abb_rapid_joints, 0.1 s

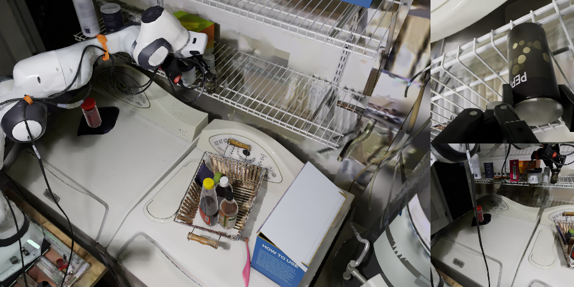R joints -20 26 -2 -71 -3 131 9, 762 -316 391, 47 -25 -85, 48 88 0, 42. Camera -51 -902 1210, 52 36 -77, 57 -82 0
MoveAbsJ [-20.3,25.9,-2.0,-71.2,-3.3,130.7,8.8], vmax, fine, tool0;
g_MoveTo 41.6;

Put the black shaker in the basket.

MoveAbsJ [-20.3,25.3,-2.0,-72.0,-3.4,130.9,8.7], vmax, fine, tool0;
g_MoveTo 1.3;
